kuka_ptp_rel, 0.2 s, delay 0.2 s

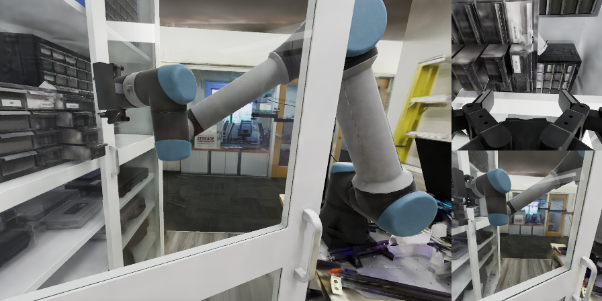R joints -175 -61 95 -208 -121 -87, 749 75 191, 90 -43 -9, 8 -4 100, 85. Camera 383 581 166, 3 -98 -20, -100 -5 5

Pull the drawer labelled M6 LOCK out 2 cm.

PTP_REL {A1 -0.14, A2 -0.48, A3 0.79, A4 -0.34, A5 0.14, A6 -0.02}
GRIP(85.0)
